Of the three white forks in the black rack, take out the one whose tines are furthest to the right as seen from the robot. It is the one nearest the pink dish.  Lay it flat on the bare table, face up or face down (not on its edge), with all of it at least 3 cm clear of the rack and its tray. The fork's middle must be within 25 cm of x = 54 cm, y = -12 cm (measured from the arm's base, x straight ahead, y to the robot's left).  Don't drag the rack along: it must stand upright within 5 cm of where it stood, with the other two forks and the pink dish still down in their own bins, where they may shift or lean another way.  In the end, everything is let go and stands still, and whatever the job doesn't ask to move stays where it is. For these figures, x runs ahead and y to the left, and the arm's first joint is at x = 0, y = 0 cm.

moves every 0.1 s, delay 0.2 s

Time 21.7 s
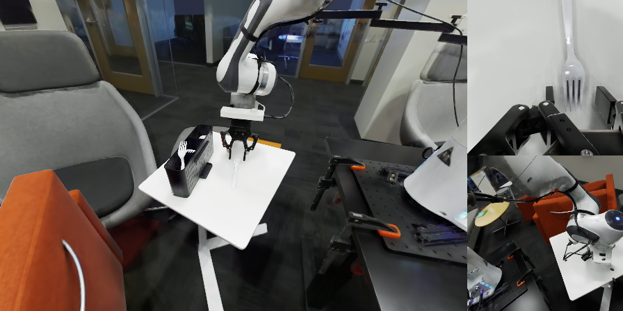C537 R505613395494590458401500514049e563460373

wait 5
R500487500
R500474500
R501454501
R502438501
R504430501
R506428501
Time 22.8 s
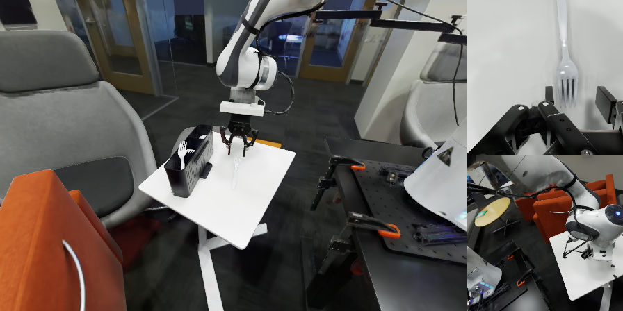C537 R503605396493591458401499514049e566455370

R508438501
R509449501
R509470500
R509486499
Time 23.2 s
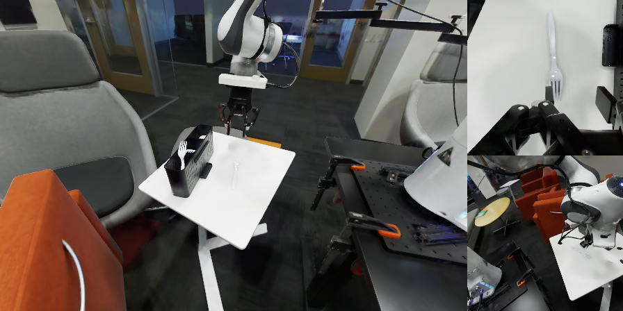C537 R503584397492590458401498515049e572445366

R508498498499499497500
R507503499499499497500
R505503500499499497500
R504502501
